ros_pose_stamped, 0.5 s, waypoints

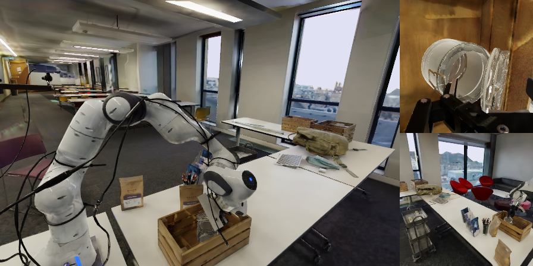R 502 -167 130, -2 59 -81, -2 80 59, 88. Camera 14 -739 717, 58 77 -26, 80 -59 3
pose: {position: {x: 0.5021, y: -0.1666, z: 0.1296}, orientation: {x: 0.012, y: -0.950, z: -0.312, w: 0.006}}
gripper: {position: 0.0875}

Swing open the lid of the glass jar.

pose: {position: {x: 0.5037, y: -0.1586, z: 0.1465}, orientation: {x: 0.012, y: -0.949, z: -0.314, w: 0.008}}
gripper: {position: 0.0339}
